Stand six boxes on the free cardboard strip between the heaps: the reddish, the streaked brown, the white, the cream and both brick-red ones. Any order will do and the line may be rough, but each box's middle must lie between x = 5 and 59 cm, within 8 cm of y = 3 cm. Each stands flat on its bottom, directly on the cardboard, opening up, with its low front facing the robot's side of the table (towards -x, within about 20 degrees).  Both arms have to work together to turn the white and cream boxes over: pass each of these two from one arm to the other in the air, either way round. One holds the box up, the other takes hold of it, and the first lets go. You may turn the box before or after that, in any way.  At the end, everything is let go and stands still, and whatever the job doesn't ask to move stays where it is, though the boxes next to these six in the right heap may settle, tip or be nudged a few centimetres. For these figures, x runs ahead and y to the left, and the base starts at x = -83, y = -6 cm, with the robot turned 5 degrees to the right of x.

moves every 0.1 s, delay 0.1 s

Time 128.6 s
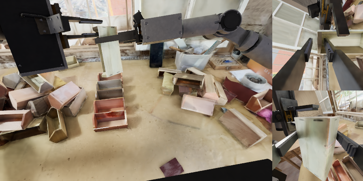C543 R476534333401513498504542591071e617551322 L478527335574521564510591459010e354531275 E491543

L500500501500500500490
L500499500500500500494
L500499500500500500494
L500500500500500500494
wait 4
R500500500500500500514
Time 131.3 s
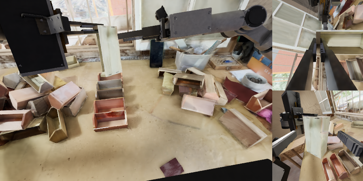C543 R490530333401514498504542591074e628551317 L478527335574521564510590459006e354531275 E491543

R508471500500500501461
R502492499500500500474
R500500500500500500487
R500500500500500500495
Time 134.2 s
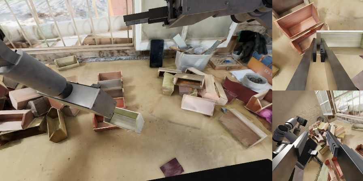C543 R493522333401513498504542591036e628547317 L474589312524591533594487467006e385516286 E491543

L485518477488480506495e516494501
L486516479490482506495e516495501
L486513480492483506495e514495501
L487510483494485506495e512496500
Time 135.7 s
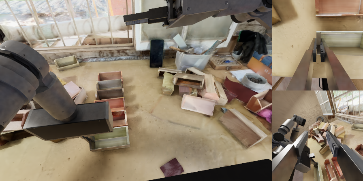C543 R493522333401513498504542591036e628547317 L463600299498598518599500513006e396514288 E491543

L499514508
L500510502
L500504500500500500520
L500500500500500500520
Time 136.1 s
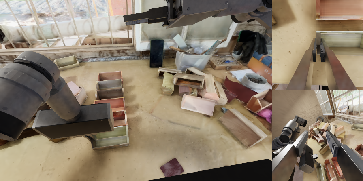C543 R493522333401513498504542591036e628547317 L463604301498599517599500514012e396516289 E491543

L500500500500500500513
hold
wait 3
L500493499
L500486498
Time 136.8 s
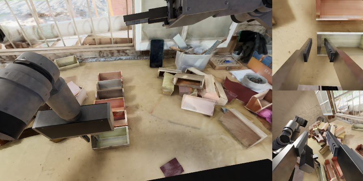C543 R493522333401513498504542591036e628547317 L462604300497599517599500514025e396515288 E491543

L501472496
L501461494
L491467492500501500509
L481475491500500500509
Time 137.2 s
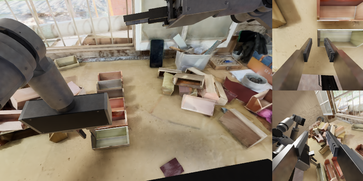C543 R493522333401513498504542591036e628547317 L462591298498599517599500514030e394510285 E491543

L477478492
L478478492
L487487495
L496496499
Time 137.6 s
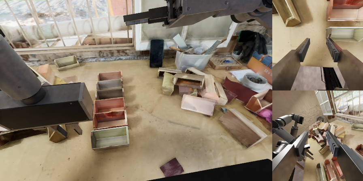C543 R493522333401513498504542591036e628547317 L453583295498599517599500515034e387508281 E491543

hold
hold
hold
hold
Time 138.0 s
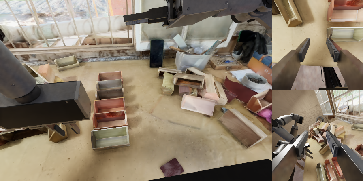C543 R493522333401513498504542591036e628547317 L453583295498599517599500515034e386508281 E491543

hold
hold
hold
hold
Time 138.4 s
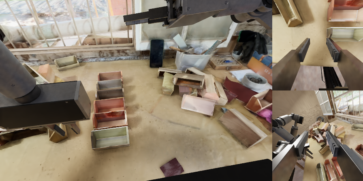C543 R493522333401513498504542591036e628547317 L453583295498599517599500514034e386508281 E491543

hold
hold
hold
hold
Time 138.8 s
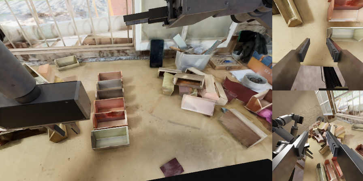C543 R493522333401513498504542591036e628547317 L453583295498599517599500514034e386508281 E491543

done
